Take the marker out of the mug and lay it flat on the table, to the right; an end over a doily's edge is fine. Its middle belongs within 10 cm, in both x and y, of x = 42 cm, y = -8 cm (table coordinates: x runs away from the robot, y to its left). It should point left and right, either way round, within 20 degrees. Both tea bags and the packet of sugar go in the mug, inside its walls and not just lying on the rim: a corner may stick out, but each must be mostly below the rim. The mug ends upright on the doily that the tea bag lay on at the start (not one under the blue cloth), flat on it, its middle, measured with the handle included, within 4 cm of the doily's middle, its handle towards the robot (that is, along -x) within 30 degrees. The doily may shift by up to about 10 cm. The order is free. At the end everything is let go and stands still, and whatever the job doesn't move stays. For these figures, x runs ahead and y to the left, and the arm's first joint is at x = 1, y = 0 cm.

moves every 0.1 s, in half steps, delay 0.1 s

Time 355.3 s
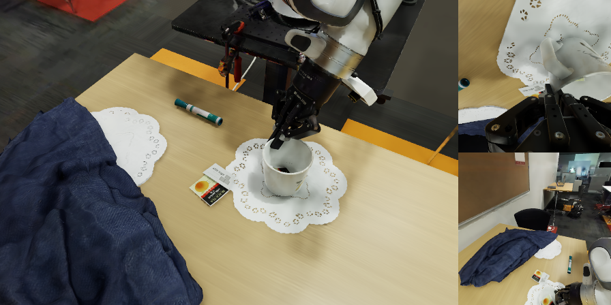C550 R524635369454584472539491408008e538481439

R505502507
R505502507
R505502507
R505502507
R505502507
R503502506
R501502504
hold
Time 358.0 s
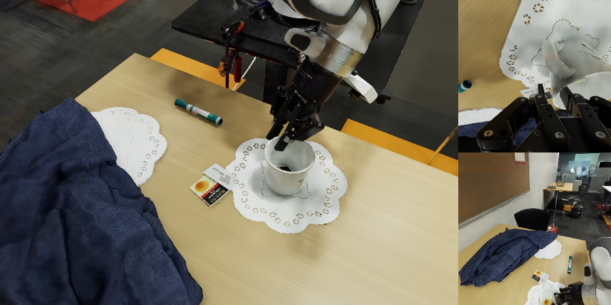C550 R525635370455585473539492408030e538480440

hold
R510468508
R518436519
R505426517499510496500
R489422516498520492500
R465444511499532486521
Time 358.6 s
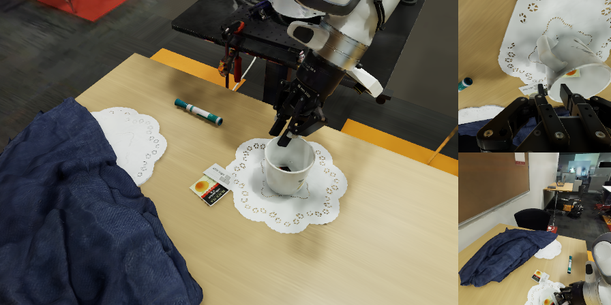C550 R526630369456586473537490408030e538478443

R451470507498540480521
R442494507499544476518
R441510501499546476508
R446522494499546474500
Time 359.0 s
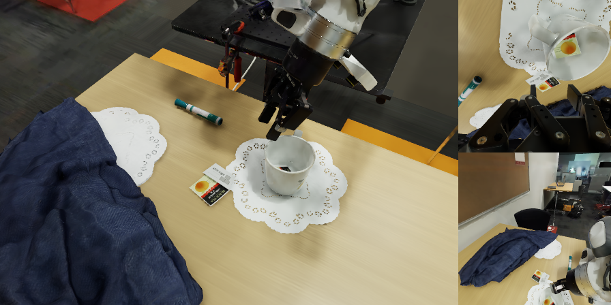C550 R518625369460589480516486402051e537475448

R451532489499546474500
R459546486501546473500
R460554485501546471500
R467560486501546471500
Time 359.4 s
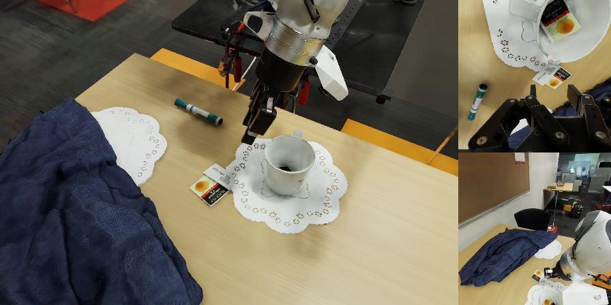C550 R510627368467594488489484402051e531477446

R471564485499546472500
R475564485499546472500
R477564484499546472500
R481562483499544472500
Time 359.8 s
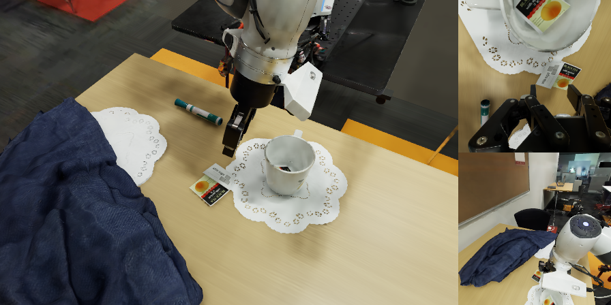C550 R503635367478597493464485408051e523483443

R483556485499540476500
R489548486500534478500
R498534488501522484500
R502528489501518485500
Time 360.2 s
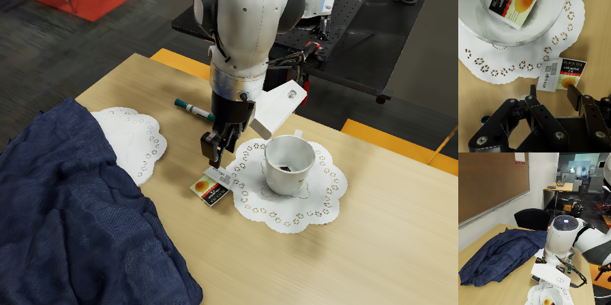C550 R498642366487599496444489418051e516489440

R504524491502516487500
R505524493502514487500
R503524495502514489500
R504524497502514489500
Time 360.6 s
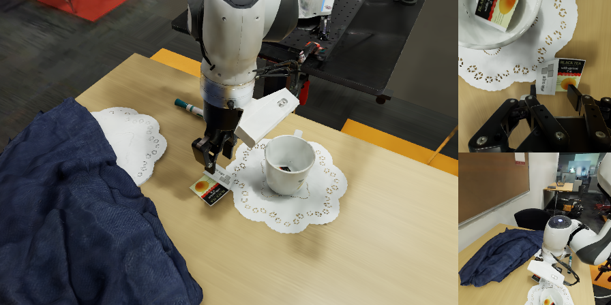C550 R497644364492600495437491423051e512492440

R504524497502516487500
R507520497502512489500
R509514496502508491500
R512510498503504493500
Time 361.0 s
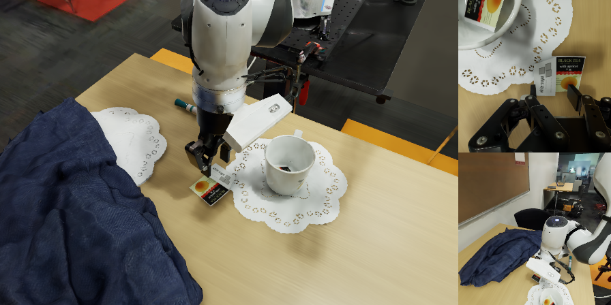C550 R495647364495600496432493427051e510494440

R514508499503502495500
R516506499
R516506501
R513504502
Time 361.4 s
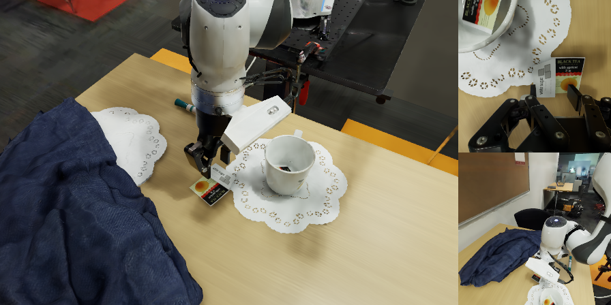C550 R496647364496600495431494428051e509495440

R507504503
R501502504
R497500505
R496500503
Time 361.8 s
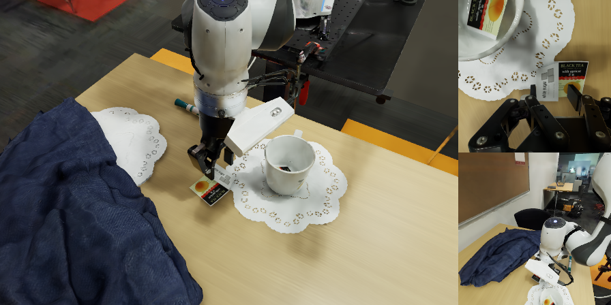C550 R497648364497600496431495428051e509495439

hold
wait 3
R504510497
R505520495500502500500
R507526493
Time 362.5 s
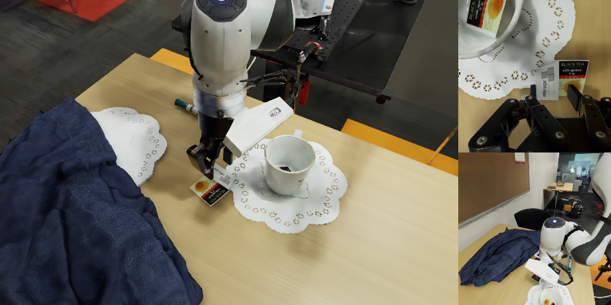C550 R497648364497600497431496428051e509496439

R506524491498504500500
R504524491
R502522489
R500522490
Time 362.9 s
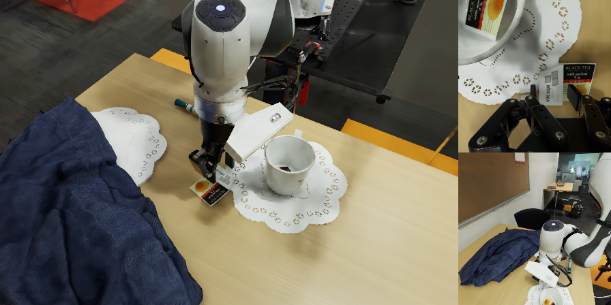C550 R498651364499600498431498428051e508498438

R498518490497504505500
R498514492497504505500
R499510496497504505500
R499506496495504505500
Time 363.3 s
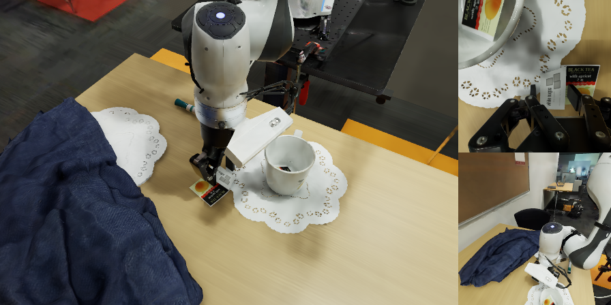C550 R498653364499600499431498428051e508500437

R499506496495504505500
R501506496494504503500
R501506496496504503500
R501506496496504503500
R501506496496504503500
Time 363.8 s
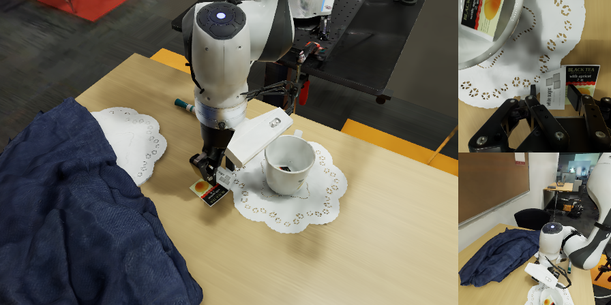C550 R498653364499600498431498428051e508500437

R502506498
R502506500
R502506500
R502506500
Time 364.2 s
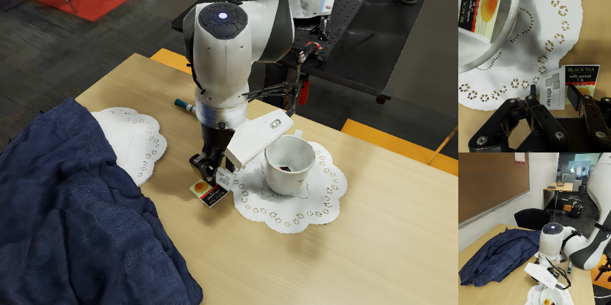C550 R498654363498600498430497429051e508500436

R502506502
R502506502
R502506502
R502500502498500502477
R502496502498500502477
R502496502498500500480
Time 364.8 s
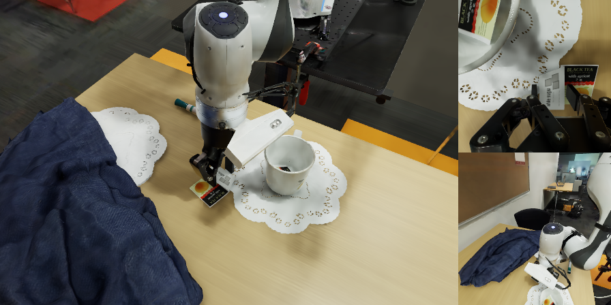C550 R498653363498600497430496429042e509499436

R501500506500500500490
R502480508500500500491
R502462508500500500491
R505418507
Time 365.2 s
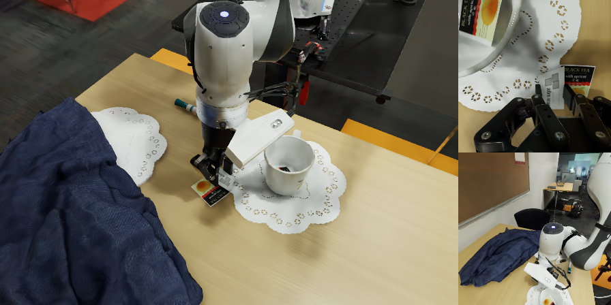C550 R498653362497600497430496429037e509499437

R510376508502500500490
R515344513506500499490
R517328523508498498490
R546346528510496498490
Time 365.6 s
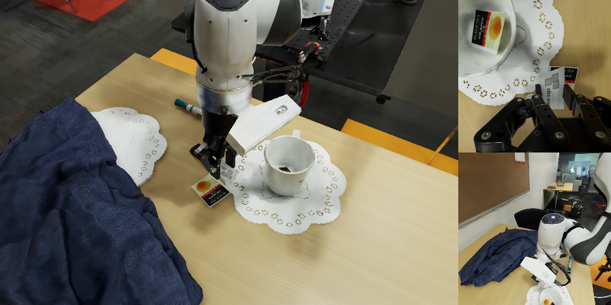C550 R500640359498600495428495430037e511492441

R575370532510496498490
R596420532510494498490
R602458531510494498490
R592482531510498498490
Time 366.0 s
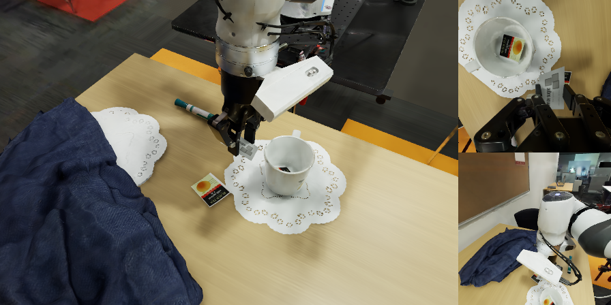C550 R510623358499600496429496429037e517482448

R566492528508500498490
R553492522508502498490
R545490520506502499490
R542488516506502499490
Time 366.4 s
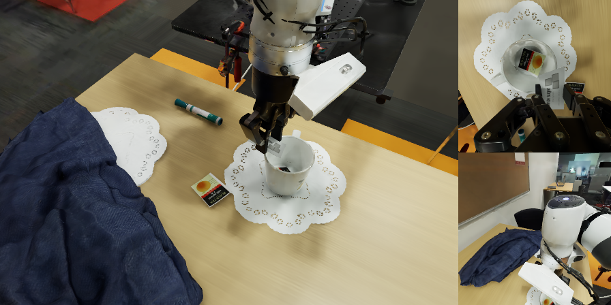C550 R521623359500600498430498428037e521480448

R538488515506502501490
R534488516506502501490
R528488517506502501490
R524488518506502501490
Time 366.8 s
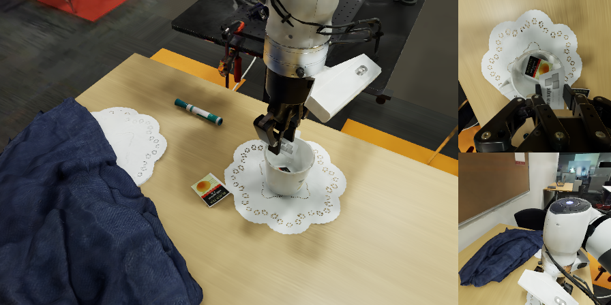C550 R526624358501600498430499428037e522480447

R522488518506502501490
R521488516506502501490
R521488516
R516488517
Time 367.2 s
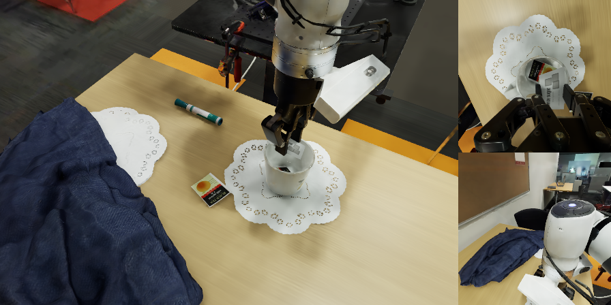C550 R529624358501600498430499428037e523480446

R510488519
R506488519
R504488520
R501488516
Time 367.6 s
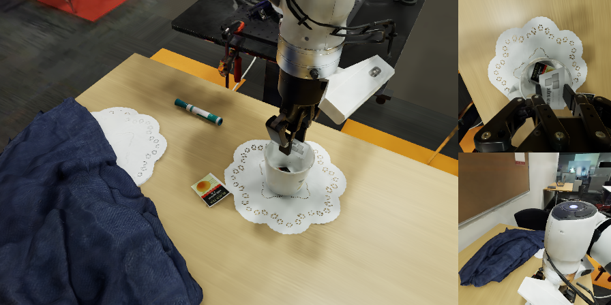C550 R531624359501600499430500429037e524480446

R500488512
R498490509
R497494505
hold
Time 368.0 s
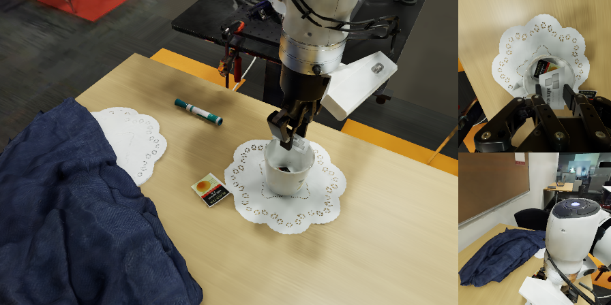C550 R531622360500600501430501429037e525479447

hold
hold
hold
hold
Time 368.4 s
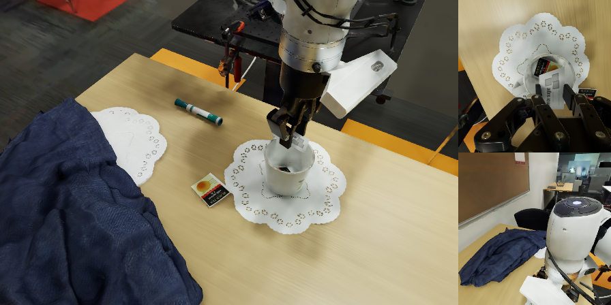C550 R531622361500600501429501429036e525479448

hold
R502502498
R502504498
R502504498
R502504498
R502528498
R503550495
R501548494
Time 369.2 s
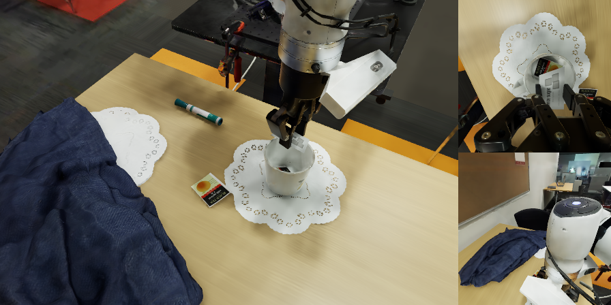C550 R531623361501600501429501429036e525479447

R498556488
R497554484
R496550480
R498538478494502503490
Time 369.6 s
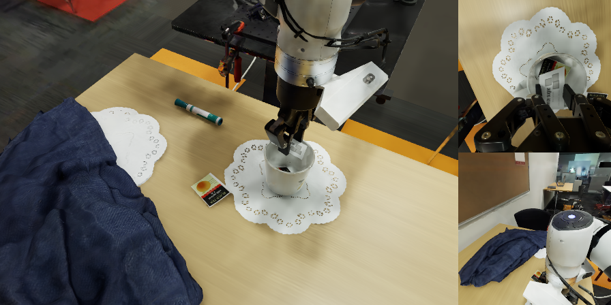C550 R531630363502600503430504428036e522482444

R498532478494502503490e510520469
R498530478495502505490e515516471
R498528480495502505490
R501526482
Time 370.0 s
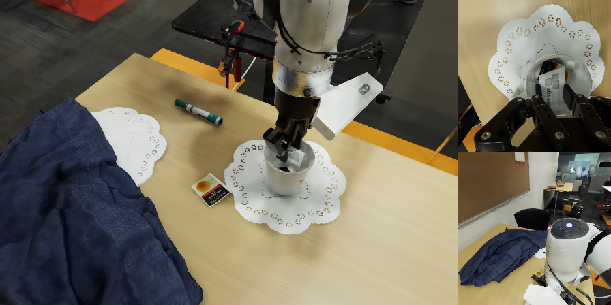C550 R531634363502600502430503428036e522485441

R501526482
R499526482
R497526482
R497520482
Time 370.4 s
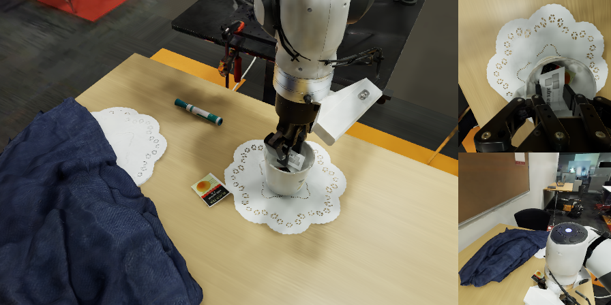C550 R531637362502600502431503428036e522486440

R497514482e515510481
R497510482497502505514e517506484
R499508484497502505508
R501506484496502503508
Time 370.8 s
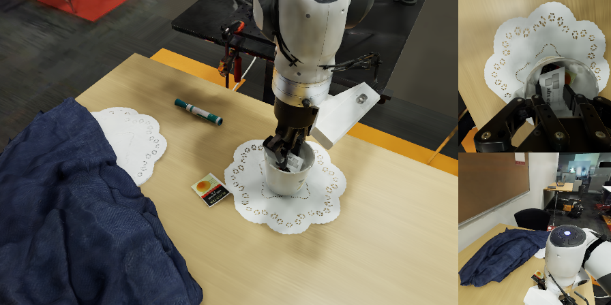C550 R531638362502600502431503428041e523487438

R501504485
R502504487
R500504492
R501504494
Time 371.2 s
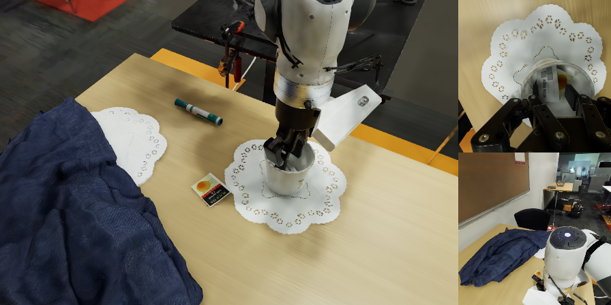C550 R531639361501600501430501428044e524487437

hold
hold
hold
hold
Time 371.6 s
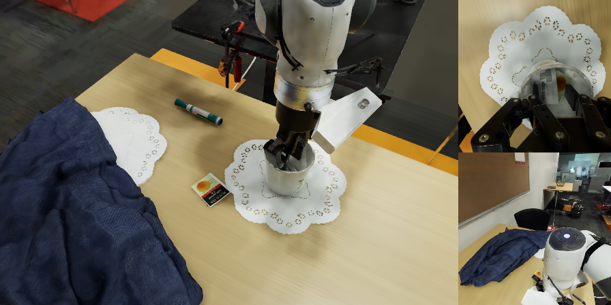C550 R531639360501600501430501429044e524488437

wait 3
R501464506
R502432510
R477412508
R449400512
R420424517505494503500
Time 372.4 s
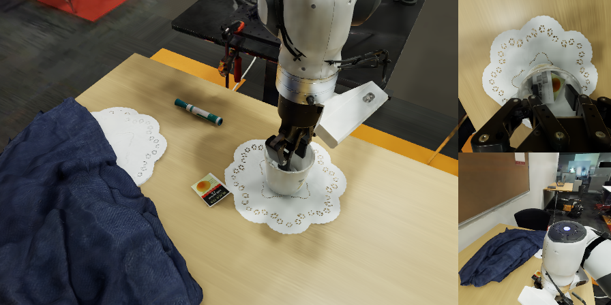C550 R531633357502600499428501431044e524485439

R404454519505494503500
R401480517504494501500
R431494513506494499500
R432510509506494499523
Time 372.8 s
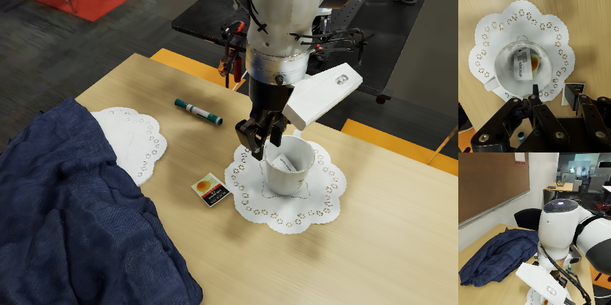C550 R518626358500600498428499431044e523482445

R431522501506492499523
R420532497506492499520
R420554497506492499510
R426570496506494499500
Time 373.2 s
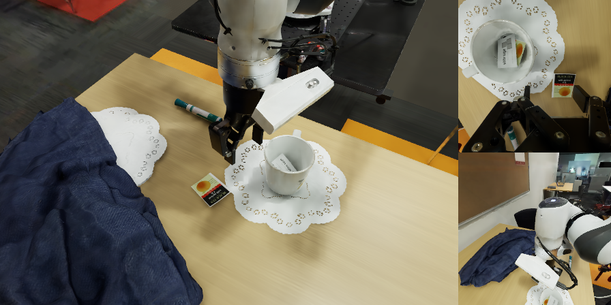C550 R507628357500600498428499431067e519484444

R436578496506492499500
R454564495504492499500
R462558491502490500500
R468548490500490502500
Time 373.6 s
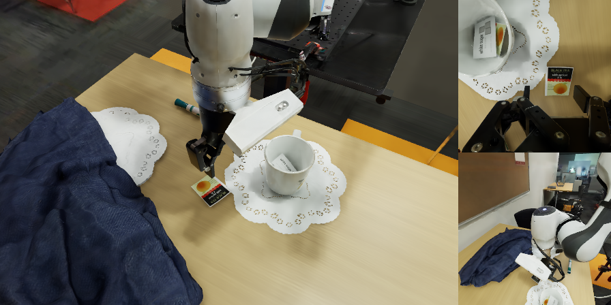C550 R500638357502600501427502432067e513491440

R468542492498490502500
R470538494498492502500
R475532495498492502500
R478526494500492502500
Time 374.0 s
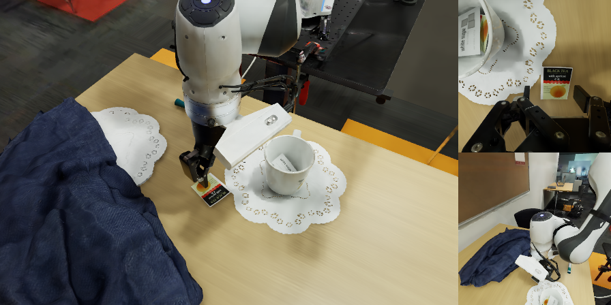C550 R496644357502600500427502432067e510496438

R481522496500490502500
R481520496501490504500
R481520498501490504500
R481520498501490504500
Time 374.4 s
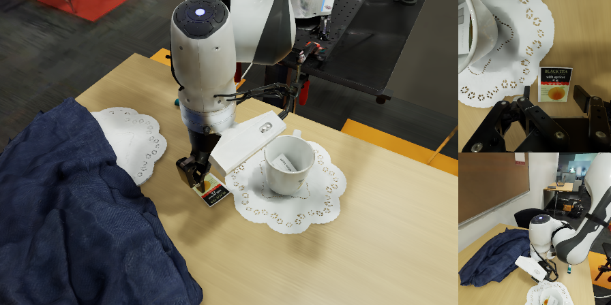C550 R495647356502600501427502432067e509499436

R483514497499490504500
R485510497498490502500
R487504498498492502500
R489502498501492504500
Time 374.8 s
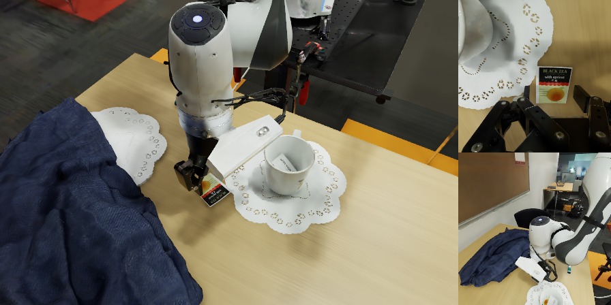C550 R494649356502600501427502432067e508501436

R489500498501492504500
R492500500501492504500
R492500502500492502500
R494502501
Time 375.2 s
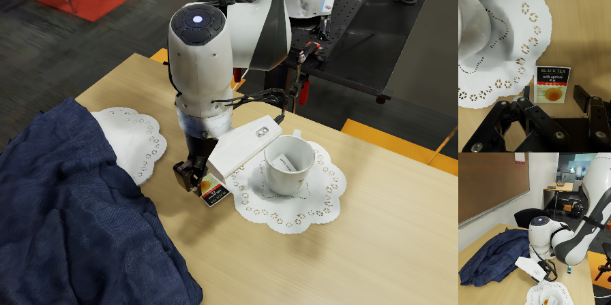C550 R493649356501600500428501430067e508501436

hold
hold
hold
hold
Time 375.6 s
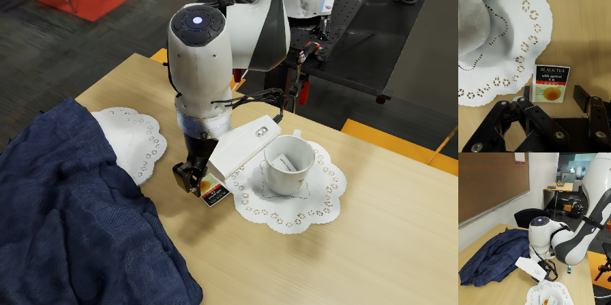C550 R493650356501600500430501429067e508501435

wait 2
R498508502500508500500
R496516503500516500500
R494522501500520500500
R497520496500518500500
R501518494498514500500
R504518491498512500500
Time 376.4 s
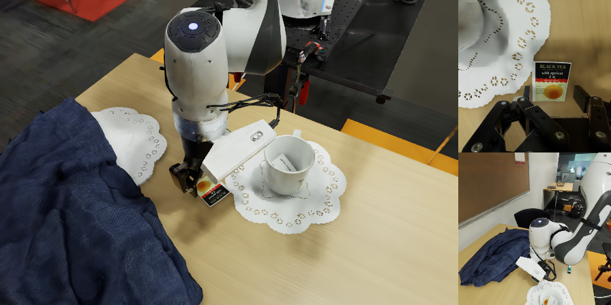C550 R491652357501600501427502432067e507503435

R506520491498510500500
R506516491498508500500
R507512493498508500500
R507508495498506500500
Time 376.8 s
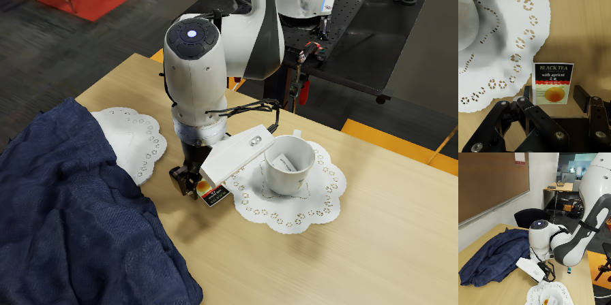C550 R491655357501600502426502433067e506505434

R507504495496506503500
R507504495496506503500
R507504497498506500500
R508504498498508500500
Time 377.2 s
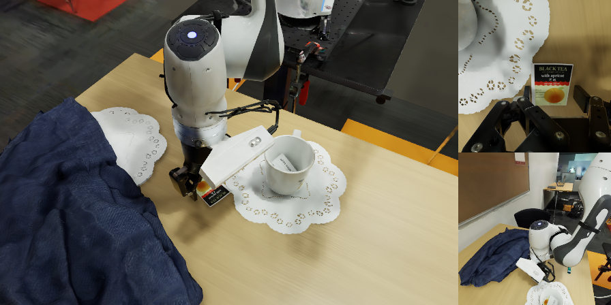C550 R491655357501600501426502433067e506505434

R508504498498508500500
R508504498498506500500
R508504500
R507504503
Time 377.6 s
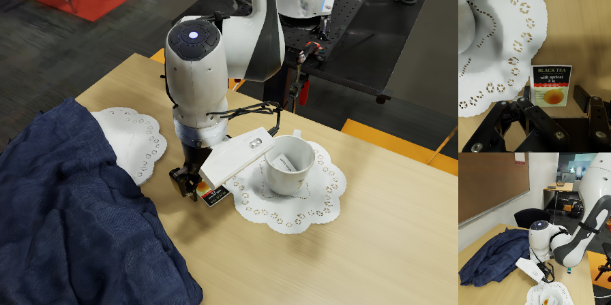C550 R491655356501600501424501434067e507505434

R507504503
R507504505
R505504505
R505502505
